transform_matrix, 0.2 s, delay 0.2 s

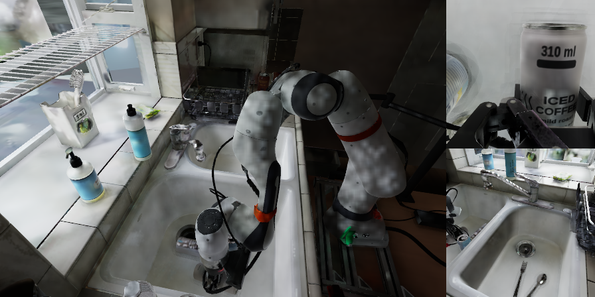R 412 291 -206, -5 0 -100, 13 99 -1, 57. Camera 308 615 666, 19 -74 -64, -97 -25 0
matrix: -0.990 0.134 -0.049 0.412 0.134 0.991 -0.001 0.291 0.049 -0.007 -0.999 -0.206; gripper: 0.057

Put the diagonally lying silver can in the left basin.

matrix: -0.988 0.153 -0.037 0.418 0.152 0.988 0.008 0.298 0.038 0.002 -0.999 -0.223; gripper: 0.074
